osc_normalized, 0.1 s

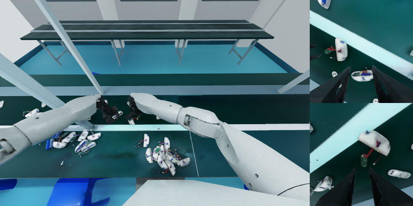R 558 200 64, -3 2 -100, 54 84 0, 34. L 512 366 91, -8 -24 -97, -44 88 -18, 55. Base. Head 0 54. Camera 160 59 791, 58 0 -81, 0 -100 0

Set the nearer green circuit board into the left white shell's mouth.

[0.001, 0.016, -0.003, 0.000, 0.000, 0.000, 0.23, 0.000, 0.000, 0.000, 0.000, 0.000, 0.000, -0.24, 0.000, 0.000, 0.000, 0.000, 0.000]
